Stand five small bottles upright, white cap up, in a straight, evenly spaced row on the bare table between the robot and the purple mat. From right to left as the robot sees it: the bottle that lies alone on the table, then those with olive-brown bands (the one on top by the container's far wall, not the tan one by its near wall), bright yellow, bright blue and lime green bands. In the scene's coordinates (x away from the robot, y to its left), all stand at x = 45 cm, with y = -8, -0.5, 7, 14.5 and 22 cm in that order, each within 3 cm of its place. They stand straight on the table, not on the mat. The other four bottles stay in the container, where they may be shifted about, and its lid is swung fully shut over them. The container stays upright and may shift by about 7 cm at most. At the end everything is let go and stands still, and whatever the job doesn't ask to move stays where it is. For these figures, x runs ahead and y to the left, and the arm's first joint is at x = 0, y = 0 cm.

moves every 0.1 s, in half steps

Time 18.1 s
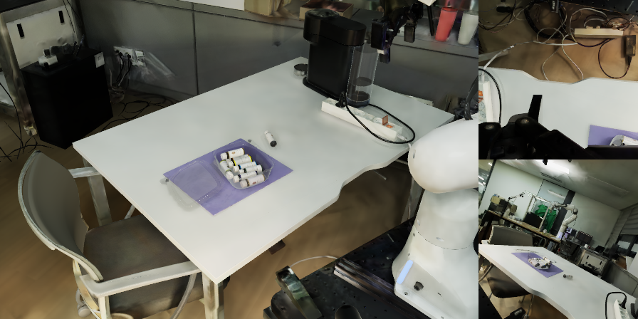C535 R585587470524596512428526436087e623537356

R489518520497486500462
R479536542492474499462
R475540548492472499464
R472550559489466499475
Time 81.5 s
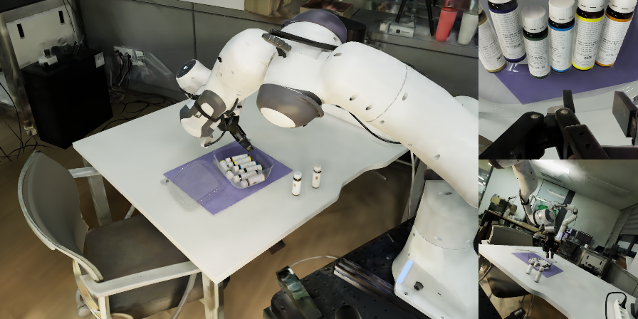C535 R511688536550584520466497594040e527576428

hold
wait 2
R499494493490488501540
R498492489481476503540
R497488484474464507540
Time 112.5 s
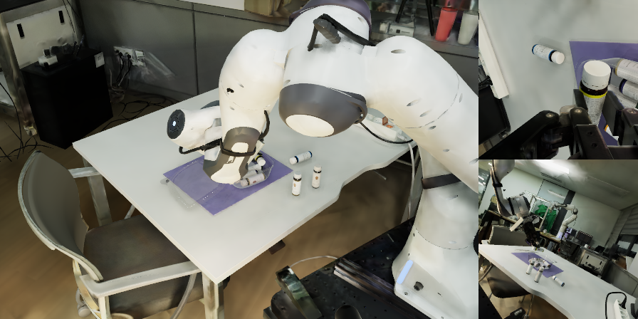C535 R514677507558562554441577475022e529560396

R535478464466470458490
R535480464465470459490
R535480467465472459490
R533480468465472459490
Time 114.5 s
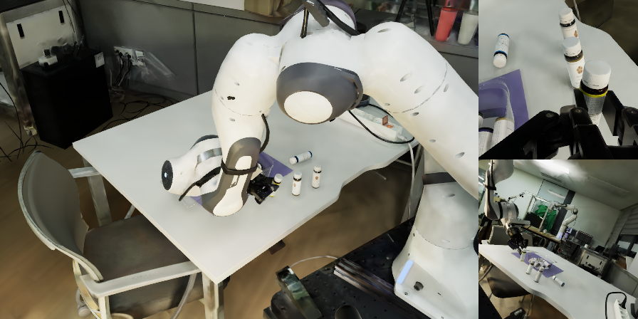C535 R526689486576545546541521411022e528562405

R509508513466476458490
R507510515476482466490
R504508517485486473490
R504504520494490481490
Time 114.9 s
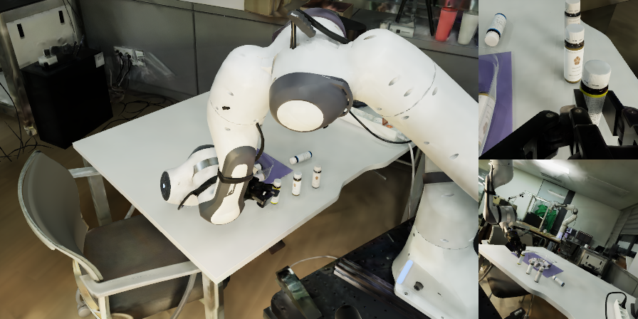C535 R527694485578542546549503413022e526567407

R503500519498492486490
R504492517501492489490
R506490516502494490490
R505492515502494490490
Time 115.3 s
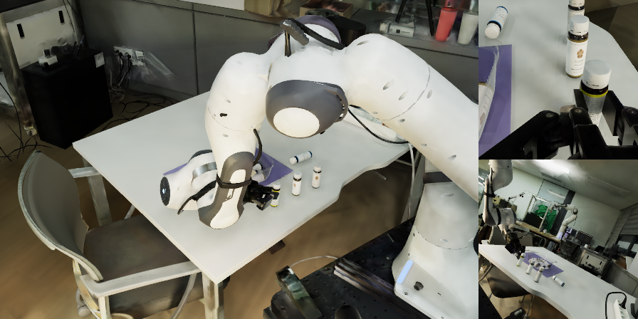C535 R526696486579541546550500414022e524570408

R505496515503494492490
R506498516503496492490
R506498516502496493490
R507498515503496495490
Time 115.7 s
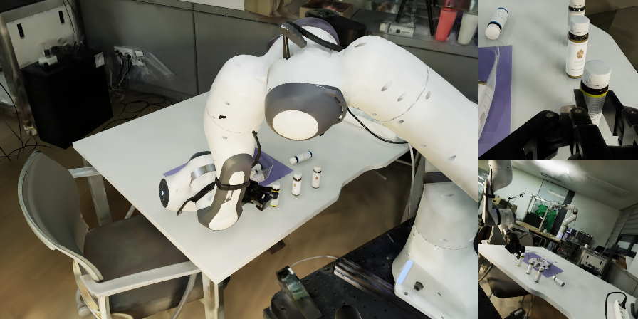C535 R526696486579540546550500414022e524571408

R507498515503496495490
R507498515502496496490
R507498515502496496490
R507498515502496496490
R507498515502496496490
R507498515502496496490
R504498507500498497527
R500498500500500500527
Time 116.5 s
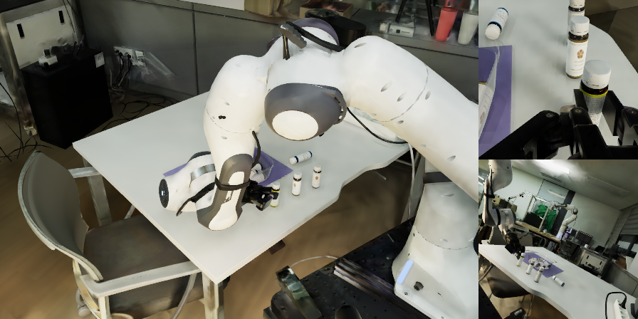C535 R526696486579540546550499414026e524571408

R500498500500500500527
R501494502500500500520
R490476495502500499510
R477460488
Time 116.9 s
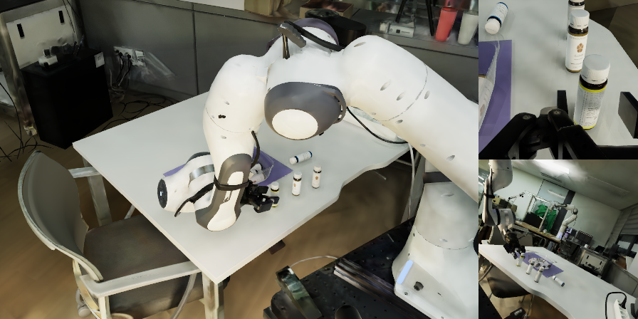C535 R525697485579541546550499414050e524570409

R453428480498500504500
R435396474494500511500
R459390504490500516500
R490396535489500518500
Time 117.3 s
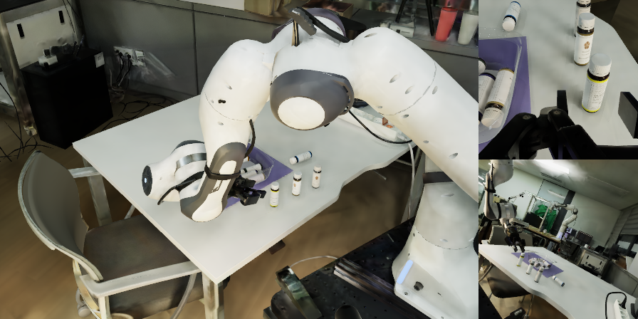C535 R514688484576547545551500414050e527565408

R525412563488502516500
R555442579488502516500
R568466584486500517500
R573480585489496518500
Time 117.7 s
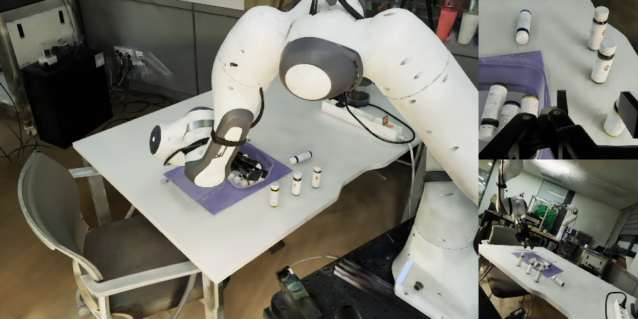C535 R517681494573555540548500412050e532557413

R561484561492494512500
R560486557492492512500e547450536
R558488555491492514500e547452536
R563490564490492516500
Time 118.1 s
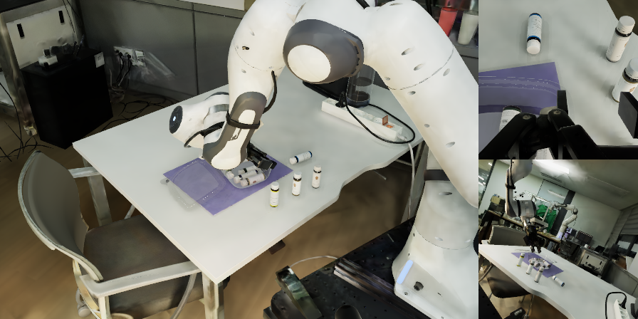C535 R524682505569562537548500412050e536554420

R557490551491494514500
R560490554491494514500
R561494555492492515500
R565496563492492515500
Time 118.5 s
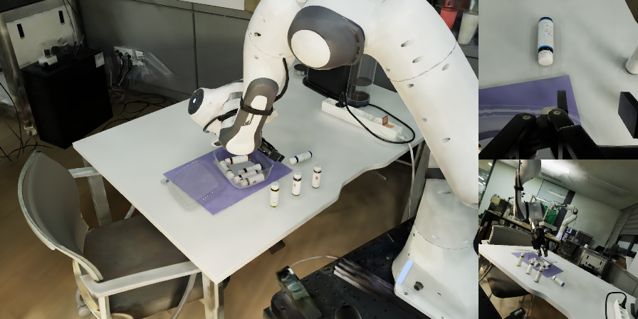C535 R531683516563570534547500412050e540551427

R558494548492492512500
R559496550492492512500
R559500552491492514500
R563502557490492516500
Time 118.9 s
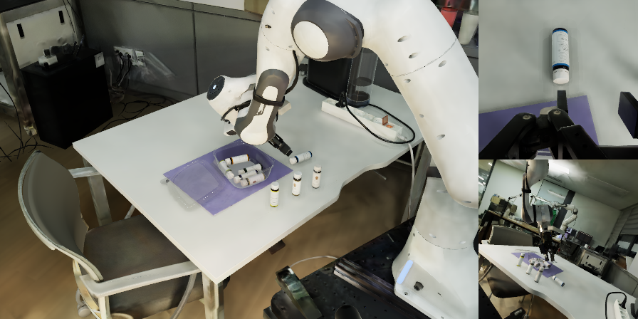C535 R538685526557576532548500412050e544551434

R556500544492494512500
R554504541492494512500
R547506533491494511500
R541510528491494511500
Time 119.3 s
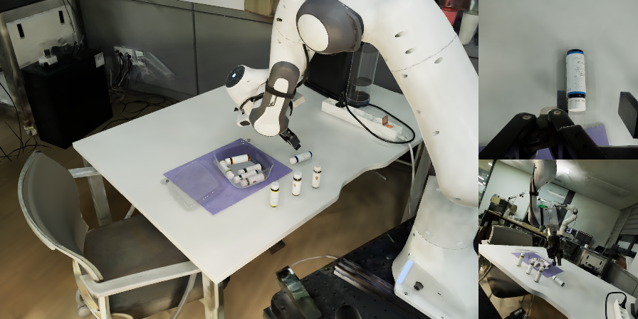C535 R545686534553579530549501413050e548551439

R537512524491496511500
R530512519492496509500e529494528
R519508510494496505500
R512510505495496504500
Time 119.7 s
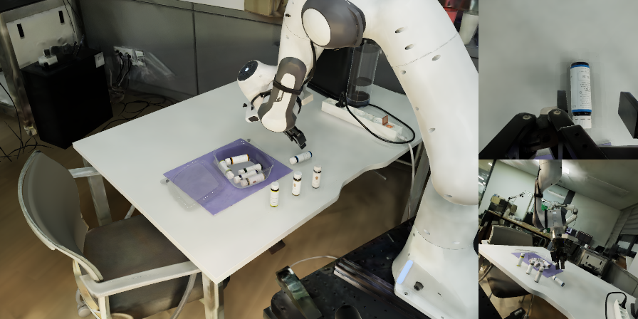C535 R550688538549583527548500412050e552551444

R507510505497494503500
R507514505497494503500
R508516506497494503500
R512518508497494503500
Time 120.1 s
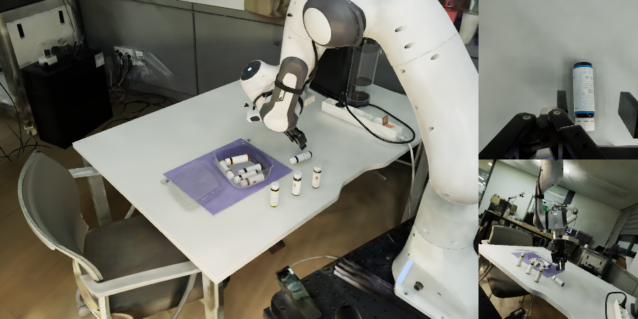C535 R551690539547584527548501412050e553551446

R512520508497494503500
R511516506496496501500
R507510502
R503506500
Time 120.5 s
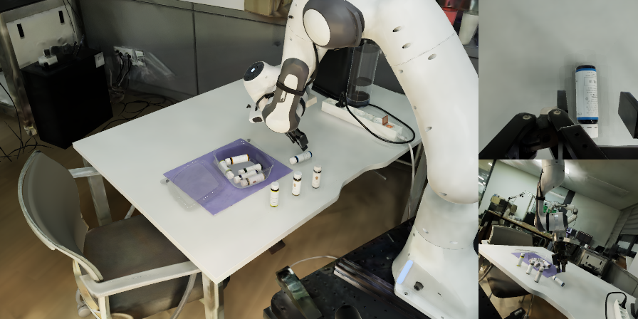C535 R552692541546585526548501412050e553553447

hold
R503502497
R505502496
R505500496
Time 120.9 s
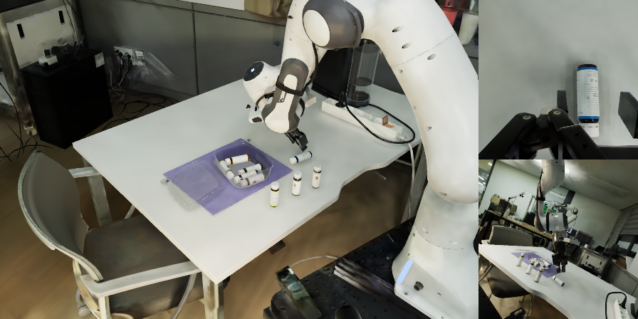C535 R552692541546585526549500413050e553553448

R505500496
R505500496
R505500496
R503500497
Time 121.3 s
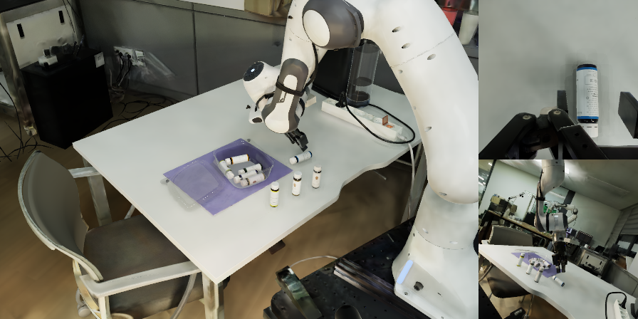C535 R552692541546585526550499413050e553553448

R503498497
hold
hold
hold
hold
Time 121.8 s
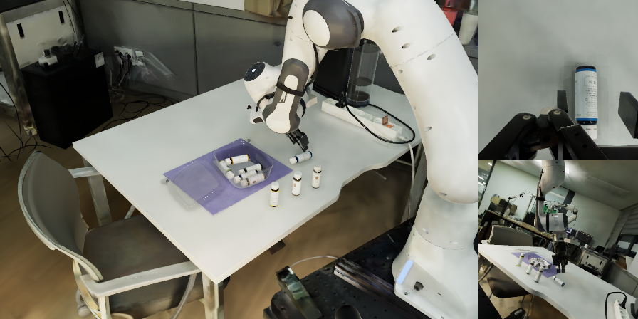C535 R552692541546585526550499413050e553553448

hold
hold
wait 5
R500514497
R500532494501498502500
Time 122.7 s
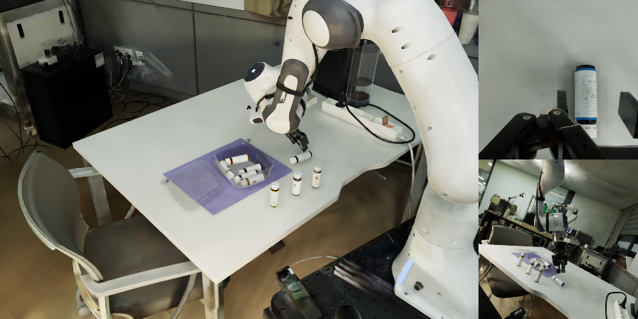C535 R552692540546585526550499413050e553553447

R498544494
R499550496
R497550500
R497538503
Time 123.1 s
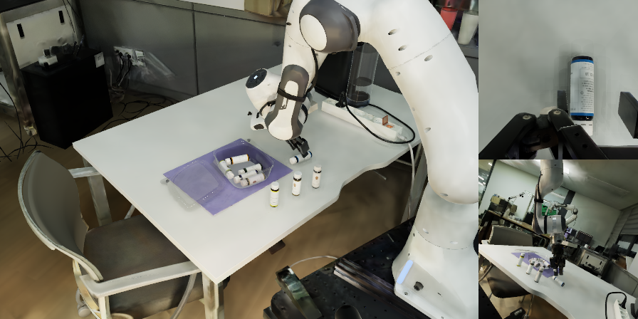C535 R552697538545586526552499414050e551555448

R495534507
R495530510
R494530511
R495532512
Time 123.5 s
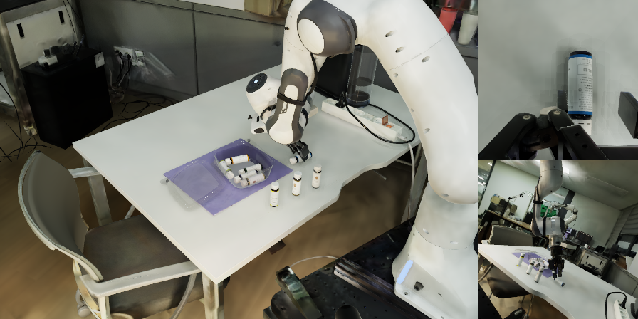C535 R553700538545586526552499414050e550556449

R495534512
R493534514
R492528515
R492522515
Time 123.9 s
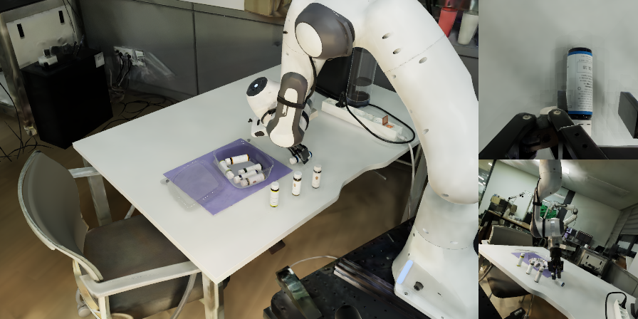C535 R553702537545586526552499414050e550558449

R490518516
R492516515
R492516515
R493516514
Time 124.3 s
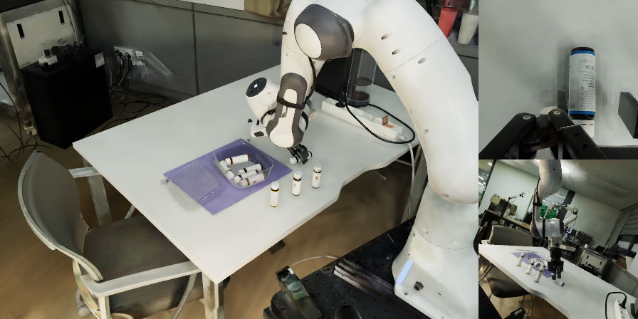C535 R553702538545586526551499414050e550558449

R495516512
R495512510
R497508505
hold
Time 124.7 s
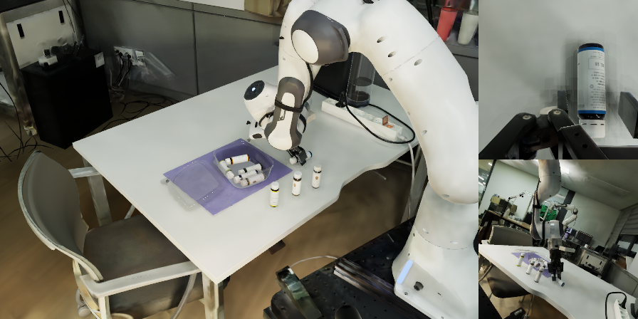C535 R552705539545585527551500414050e548561450

hold
R503496500
R503496497
R503496497
R503496497
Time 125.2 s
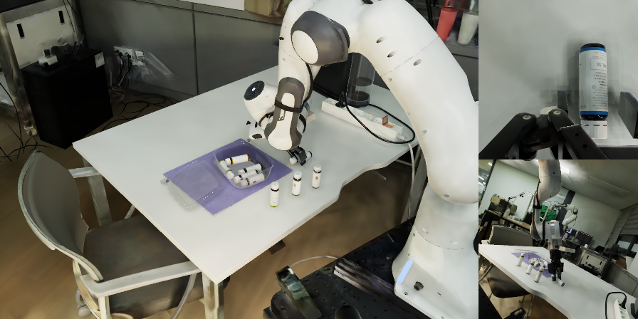C535 R552705540545585527551501414050e548561451

R500494497
R500494497
R500494497
R500494497
R502494499
R503496497
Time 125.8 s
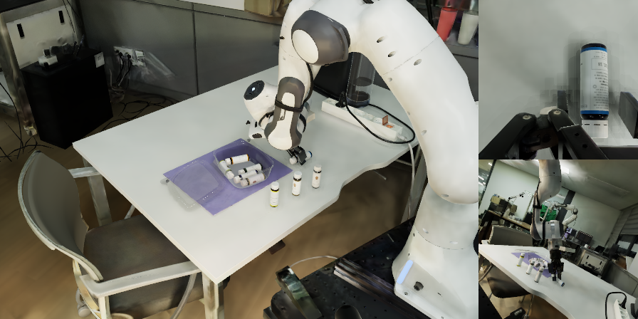C535 R551705540545585527551501414050e549561451

R503496497
R503498495
R503500495
R503500495
R503500495
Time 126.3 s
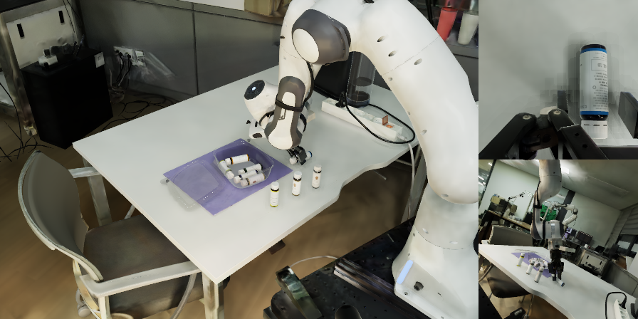C535 R552704540545585527551501414050e549561451

R502498496
hold
hold
hold
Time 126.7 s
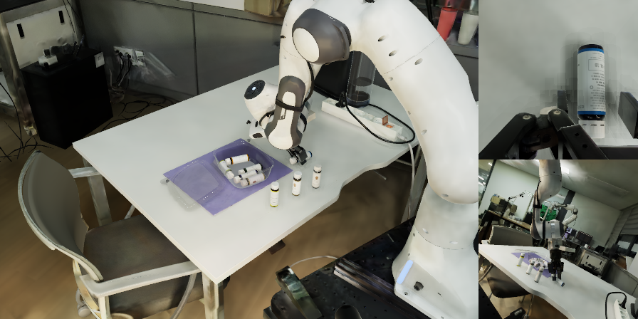C535 R552704539545585527551500414050e549560451

hold
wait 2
R500502500502498499460
R500502500502498499460
R500502500502500499460
